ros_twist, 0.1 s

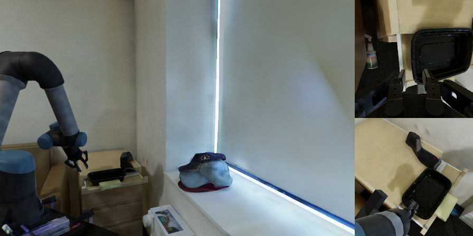R 479 252 70, 33 -25 -91, 70 -59 41, 31. Camera -392 -802 524, 89 44 -12, 45 -90 1

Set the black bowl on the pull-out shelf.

twist: {linear: {x: 0.005, y: 0.021, z: -0.010}, angular: {x: -0.02, y: -0.04, z: 0.12}}
gripper: {position: 0.030}
